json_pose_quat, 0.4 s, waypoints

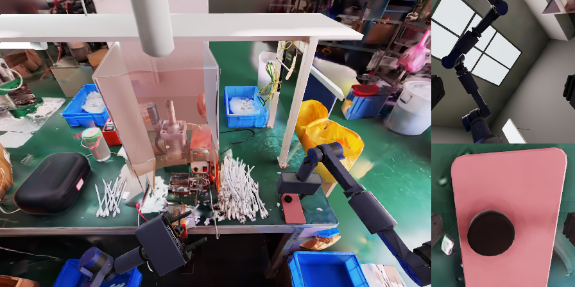R 581 -334 29, 10 0 -99, -7 -100 -1, 82. L 362 55 219, 26 -89 37, 56 46 69, 82. Base. Camera 86 0 793, 74 -2 -67, -2 -100 0
{"right": {"position": [0.581, -0.334, 0.029], "rotation": [0.001, -0.998, 0.035, -0.050], "gripper": 0.082}, "left": {"position": [0.362, 0.055, 0.219], "rotation": [0.809, 0.489, 0.272, -0.179], "gripper": 0.082}, "base": [0.000, 0.000, 0.000]}

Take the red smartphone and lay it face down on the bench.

{"right": {"position": [0.581, -0.320, 0.104], "rotation": [0.002, -0.990, 0.018, -0.138]}}
